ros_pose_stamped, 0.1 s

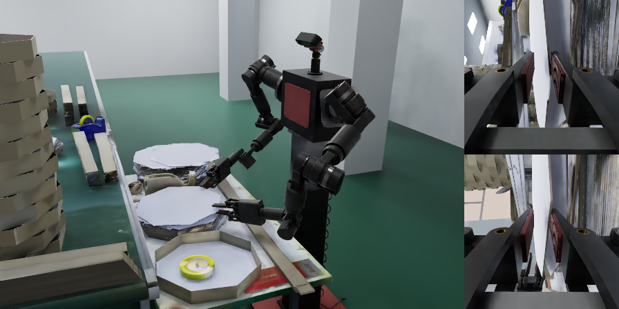R 438 -88 92, 75 65 -16, -14 -8 -99, 19. L 444 142 93, 58 -79 -19, -13 14 -98, 20. Camera 929 1682 921, -32 -88 -34, -94 34 0
right_pose: {position: {x: 0.4382, y: -0.0878, z: 0.0921}, orientation: {x: -0.688, y: 0.325, z: -0.262, w: 0.593}}
right_gripper: {position: 0.0188}
left_pose: {position: {x: 0.4436, y: 0.1422, z: 0.0932}, orientation: {x: -0.250, y: 0.729, z: -0.607, w: 0.191}}
left_gripper: {position: 0.0195}

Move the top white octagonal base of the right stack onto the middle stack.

right_pose: {position: {x: 0.4242, y: -0.0953, z: 0.0906}, orientation: {x: -0.706, y: 0.320, z: -0.262, w: 0.574}}
right_gripper: {position: 0.0199}
left_pose: {position: {x: 0.4358, y: 0.1557, z: 0.0925}, orientation: {x: -0.251, y: 0.752, z: -0.579, w: 0.190}}
left_gripper: {position: 0.0202}
